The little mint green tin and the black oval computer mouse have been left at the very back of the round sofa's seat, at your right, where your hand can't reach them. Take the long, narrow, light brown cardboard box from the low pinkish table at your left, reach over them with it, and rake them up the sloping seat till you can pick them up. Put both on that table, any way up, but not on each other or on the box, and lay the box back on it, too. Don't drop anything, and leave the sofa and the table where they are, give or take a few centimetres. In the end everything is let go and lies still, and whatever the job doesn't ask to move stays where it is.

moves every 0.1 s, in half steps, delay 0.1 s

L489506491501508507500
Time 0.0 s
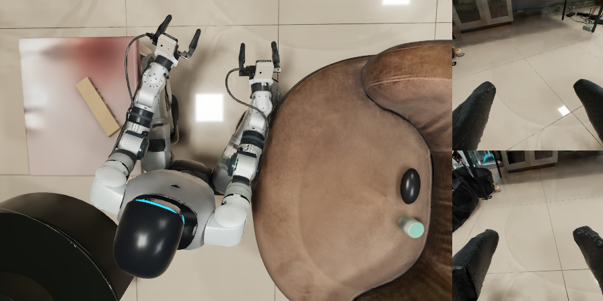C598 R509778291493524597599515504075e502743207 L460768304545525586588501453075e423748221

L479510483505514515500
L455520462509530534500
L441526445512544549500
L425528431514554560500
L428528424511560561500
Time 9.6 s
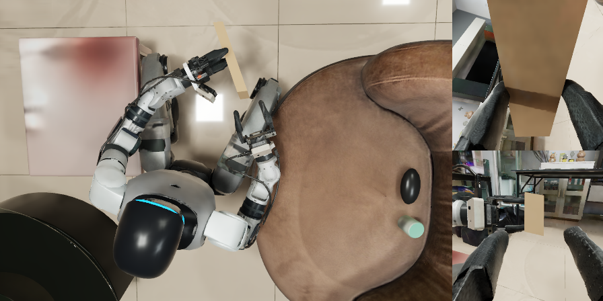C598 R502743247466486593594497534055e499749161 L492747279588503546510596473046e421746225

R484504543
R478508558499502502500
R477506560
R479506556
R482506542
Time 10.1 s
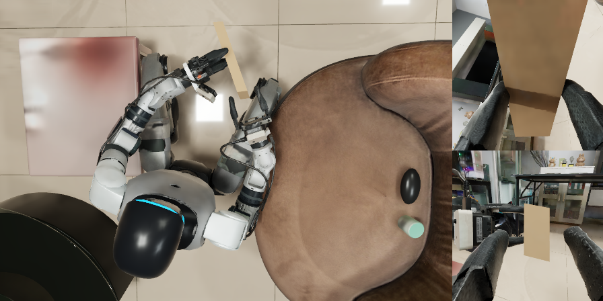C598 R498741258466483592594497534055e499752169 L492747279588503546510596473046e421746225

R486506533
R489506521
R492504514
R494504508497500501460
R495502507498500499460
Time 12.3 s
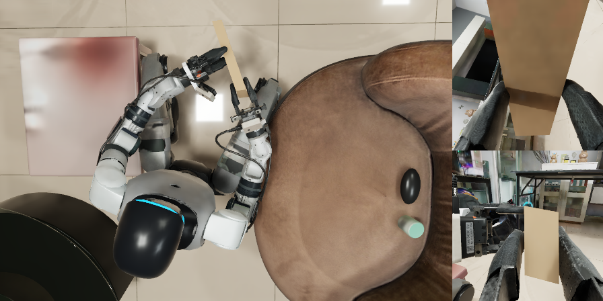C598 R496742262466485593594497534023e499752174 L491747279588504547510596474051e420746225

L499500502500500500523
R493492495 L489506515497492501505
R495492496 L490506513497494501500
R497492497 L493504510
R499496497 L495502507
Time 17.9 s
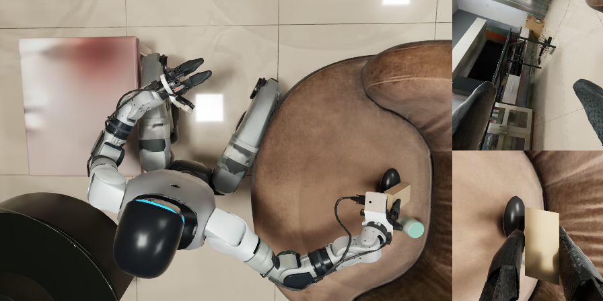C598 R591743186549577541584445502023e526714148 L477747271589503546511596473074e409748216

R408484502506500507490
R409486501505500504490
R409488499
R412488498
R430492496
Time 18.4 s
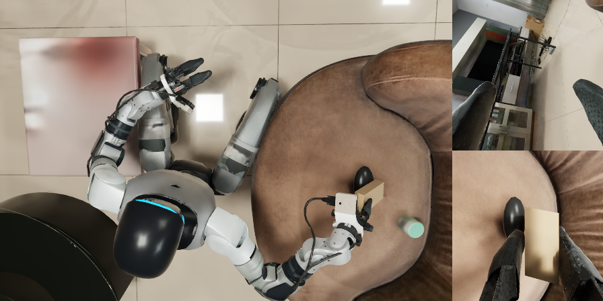C598 R572740187548576543584446502023e518716140 L477747271589503546511596473074e409748216

R448494495
R471500492
R485502489
R494504489
R496504490
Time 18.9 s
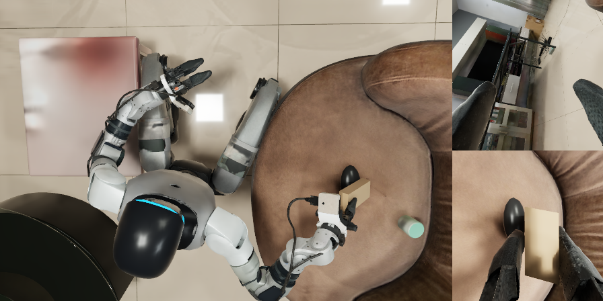C598 R565739188547576544585447502023e514717138 L477747271589503546511596473074e409748216

R496504490
R497504488
R497504492
R498504495
hold
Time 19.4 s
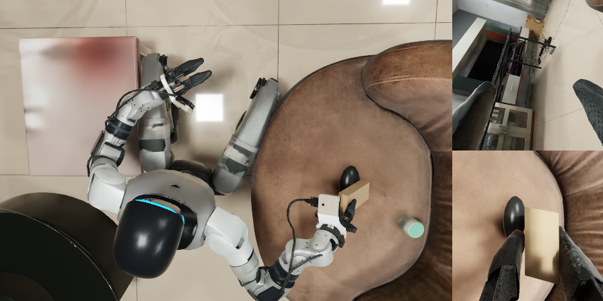C598 R565739187547577544585447501023e514717138 L477747271589503546511596473074e409748216

hold
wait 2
R507492499
R515482500
R541458496
R562438491502502496490
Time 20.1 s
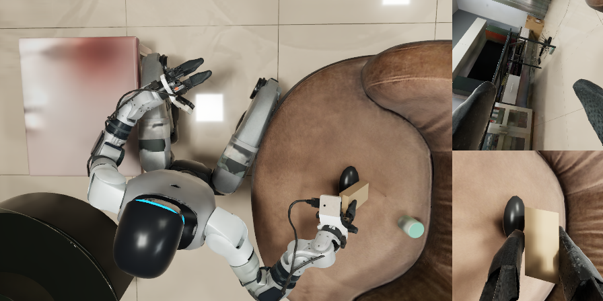C598 R566738187545578544586449502023e515716138 L477747271589503546511596473074e409748216

R597442471502508486490
R614462455503512482490
R632484434499516476490
R640496426496516472490
R631506416494518474490
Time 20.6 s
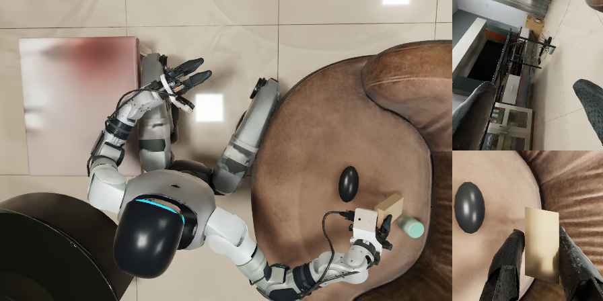C598 R591731177556573539581441495023e523711144 L477747271589503546511596473074e409748216

R622508412492520473490
R589506427492518477490
R561504443494514484490
R530502471495506491490
R515496491496502494490
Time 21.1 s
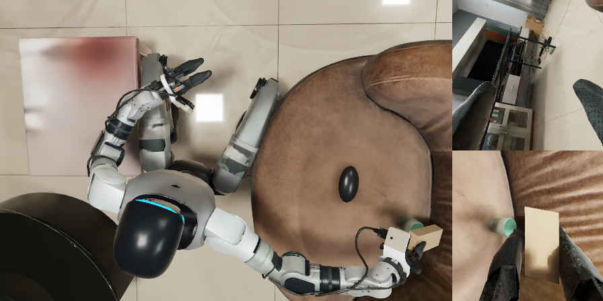C598 R609734161569567528572431487023e530709151 L477747271589503546511596473074e409748216

R507494505
R507490509500498494490
R506490511
R506488511500498496490
R504490510
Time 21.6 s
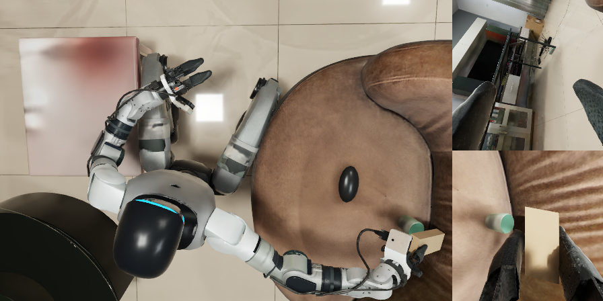C598 R609733161570566528571430488023e530708152 L477747271589503546511596473074e409748216

R504494506
R503496503
hold
hold
hold
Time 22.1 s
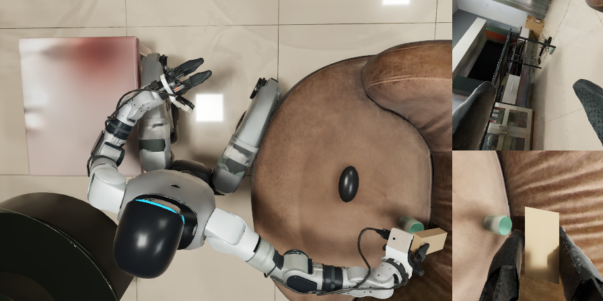C598 R610733162570566528570430488023e531709153 L477747271589503546511596473074e409748216

R500512500
R501524498499502502490
R500544496498504504490
R499558493497506503490
R493552491498504506490
R490534493500500506490
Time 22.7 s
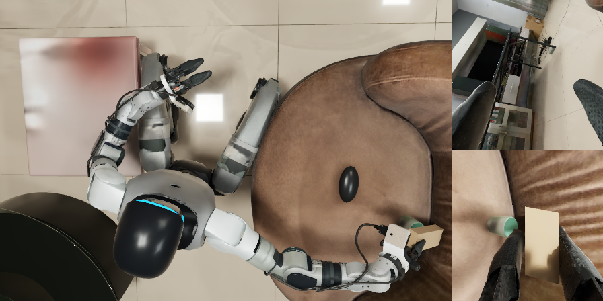C598 R609741162570567526571431487023e530711152 L477747271589503546511596473074e409748216

R477504497503496512490
R463488495509494521490
R445474503512496523490
R431470510511496524490
R423468518511498520490
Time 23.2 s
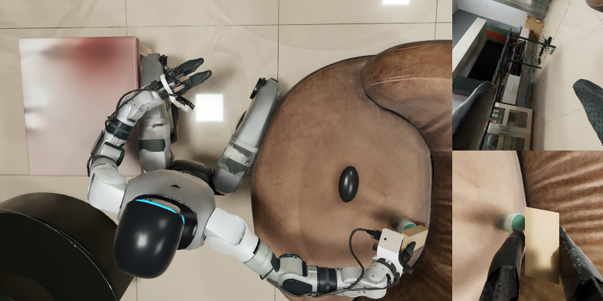C598 R601739160561574529579440487023e526711147 L477747271589503546511596473074e409748216

R420470520510498517490
R419476518508500512490
R419478518505500509490
R434484511505500504490
R451488508
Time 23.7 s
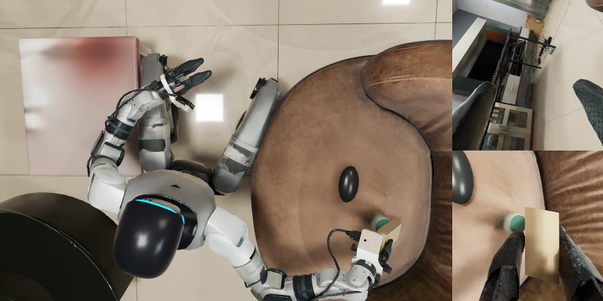C598 R584734165554577533584447486023e518712139 L477747271589503546511596473074e409748216

R473494502
R486496496
R493498491
R496498490
R497498488
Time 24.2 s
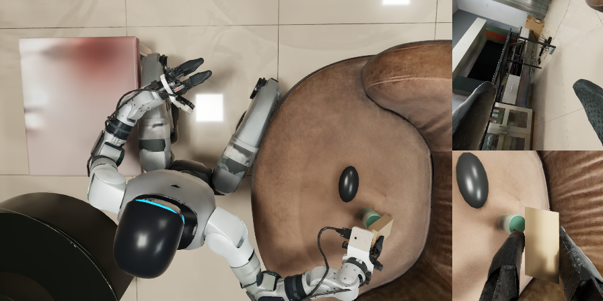C598 R581733166553577535584448487023e515712137 L477747271589503546511596473074e409748216

R497498488
R497498492
R500500496
hold
hold
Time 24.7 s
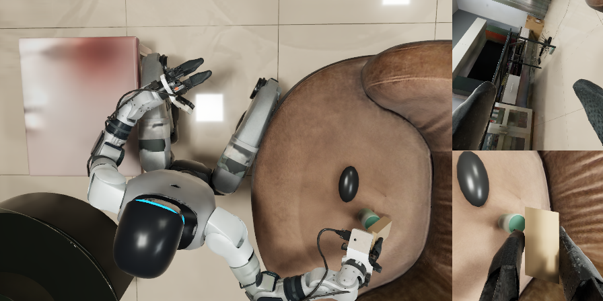C598 R581733165553577534584448485023e515712137 L477747271589503546511596473074e409748216

R509490495
R515482495
R529460504503496497490
R536446513509492493490
R523462549526480485490
R504488578542470478490
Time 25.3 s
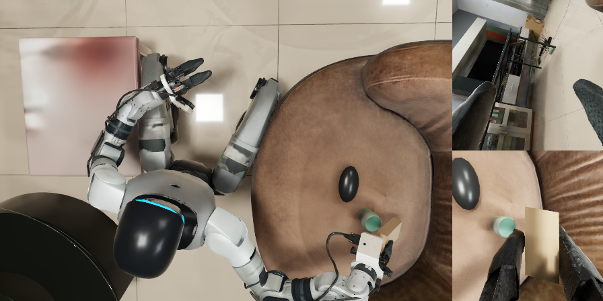C598 R585727166554575539584447486023e518711139 L477747271589503546511596473074e409748216

R471514609553460481490
R444530628554452486490
R419532635552450496490
R406528636549450501490
R398522633546452509490
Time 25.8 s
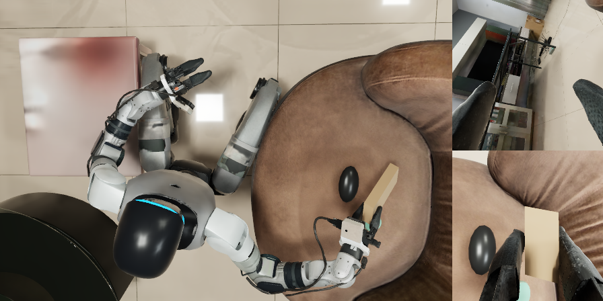C598 R575732192540544580583446487023e514728144 L477747271589503546511596473074e409748216

R394520633545452512490
R390516632541454515490
R388516631538456518490
R385514629533458518490
R381514628533458520490
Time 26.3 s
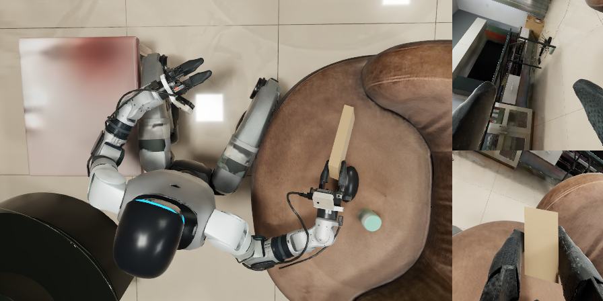C598 R553738218510520598592461499022e508741152 L477747271589503546511596473074e409748216

R377512622527460522490
R374510618525462523490
R368506613522462525490
R362504611520464524490
R356498604518466525490
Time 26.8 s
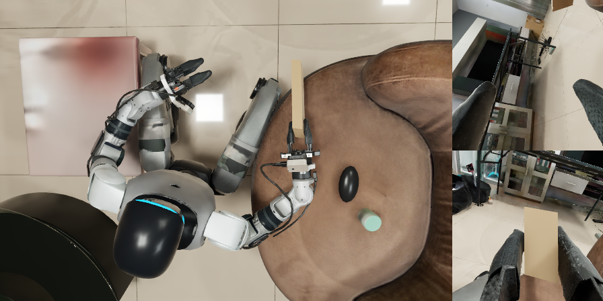C598 R529742242485501599596479515022e502749164 L477747271589503546511596473074e409748216

R351494600516468524490
R351488591514468523490
R353484586512470523490
R381484565510474517490
R405482549508478512490
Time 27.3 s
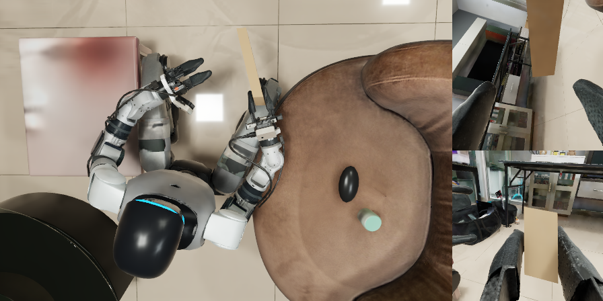C598 R503743260470491595595496530022e495753174 L477747271589503546511596473074e409748216

R438480528507486505490
R456476516508490501490
R467476510509490499490
R471474507511490500490
R471472507511490500490
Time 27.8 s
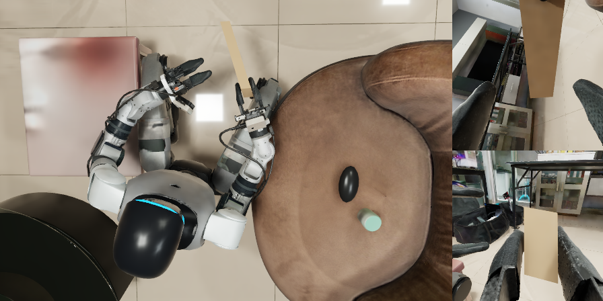C598 R499744263468491594595498532022e493753177 L477747271589503546511596473074e409748216

R471470507511490500490
R476476505509492499490
R486484503506496500490
R493490501
R496494500
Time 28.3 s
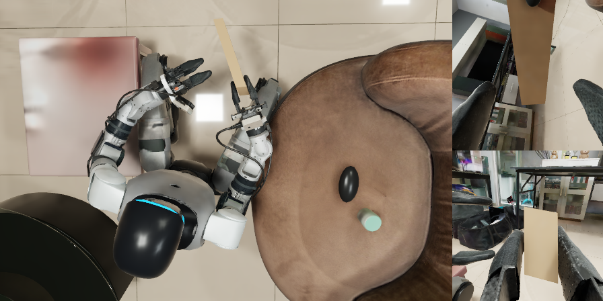C598 R496741264465487593594497535022e493753178 L477747271589503546511596473074e409748216

hold
hold
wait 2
L510502508
L518502519499502497500
L536504533497504497500
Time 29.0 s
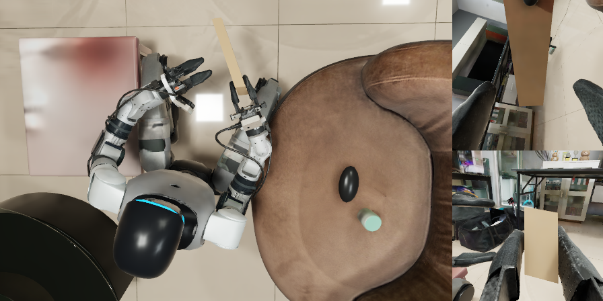C598 R495741264465487593594496535022e493753178 L478746273589502546512596473074e411747218

L548508540497506497500
L554508536
L553512529
L542510520
L532508518
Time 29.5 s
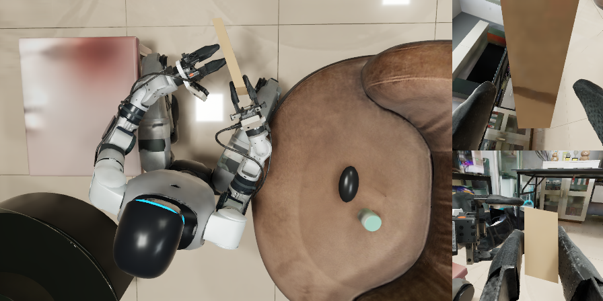C598 R495741264465487593594496535022e493753178 L489747280590501544513595472074e418745227

L519506510
L515502506
L508500501500502500460
L506496500502502501460
L507494499502502501460
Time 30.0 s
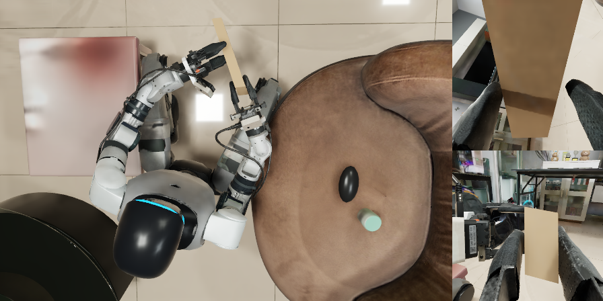C598 R495741264465487593594497535023e493753178 L491748282589501545513595471049e421744229

L507498499501502503460
L507498499502502501460
L506498496502502501460
L503500497500502500460
L503498497
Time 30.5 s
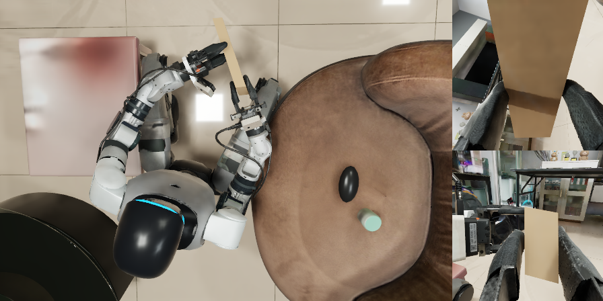C598 R496741264465487593594497535023e493753178 L491747282590501544513595471047e421744229

L503500497
L503500497
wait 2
R500500500500500500534
R500500500500500500534
R500502500498500499526
R500504500498500499507 L494496508
R500504500 L494496508
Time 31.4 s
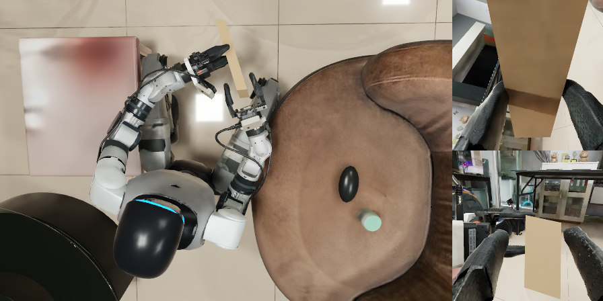C598 R496740264465486593594496535055e493753178 L493748281591502542511595471047e422744229

R502504501 L495496507
R502504501 L496496505
R506506485 L497496503
R512508472
R528510449498500499500
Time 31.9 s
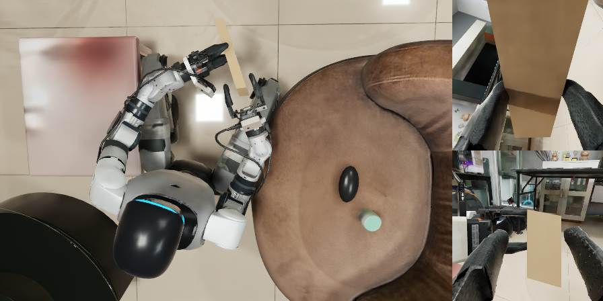C598 R496741262465487593594497535055e493753177 L492748282590502544512595471047e421744229

R543512434496500498500
R568528446484500491514 L484508496497498503490
R586540467474502485514 L469516491493498506490
R611556484458504480512 L432534480485496509490
R627570488448506480506 L407546474479494513490
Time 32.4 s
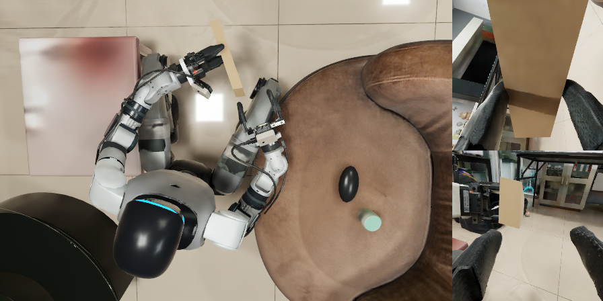C598 R510750252463506593593493537071e503750170 L486751280589507545509594468047e416745225

R641568479439506481500 L387552463476492516490
R647566466434508481500 L384548460475492518490
R649552446429514483500 L381546458474490520490
R648542432428516485500 L379546458474490521490
R641524414429520488500 L378546455473488523490
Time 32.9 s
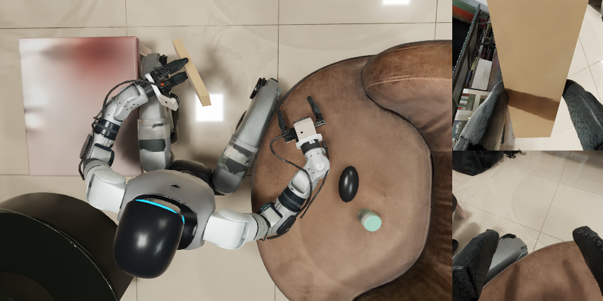C598 R539762244470556577592497538073e523739172 L458765271582532548496586449047e399744212

R631514401429522489500 L378546451472488525490
R618500385430528492500 L377546448472486525490
R609490375432532491500 L374546445469484526490
R594482364434536492500 L373546442468484530490
R584474362435538490500 L371544439467484532490
